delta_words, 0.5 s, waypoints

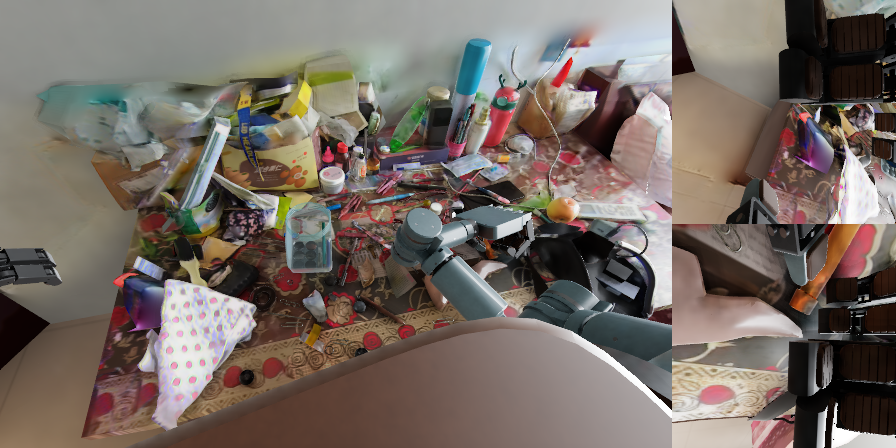R 370 618 454, 18 92 -34, -98 16 -8, 14, tips -72 -81 100, -73 -109 110, -47 -110 103, -14 -81 61, 5 -92 53. L -483 414 198, -17 96 20, 48 -10 87, 114, tips -78 57 118, -103 183 107, -79 197 103, -12 82 61, 8 92 53. Base. Head -22 49. Camera 627, 0 76 65, 100 0 0

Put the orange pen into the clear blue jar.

R right 1 up 14 near 3 tipnear 1 close 1t500500500i500500500r500500500l500500500 L right 0 tipaway 0 open 2t500501500i500500500m500500500r500500500l500500500 B500500500 E501500
